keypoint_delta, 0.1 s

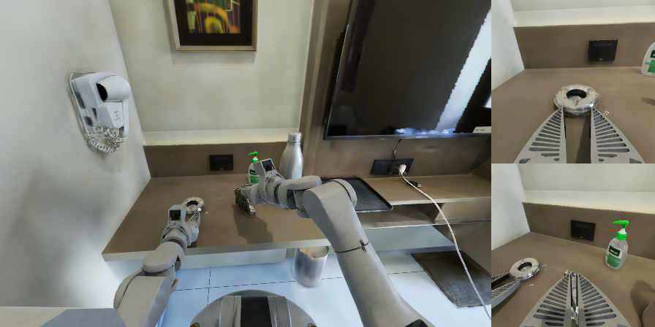R -7 429 619, -44 47 77, 87 1 49, 8. L -219 536 595, -8 35 94, 100 1 8, 45. Base. Camera 555, 0 46 89, 100 0 0

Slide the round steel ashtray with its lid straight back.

R500497500506500505492500497 L497501532496499499505500500 B500500500
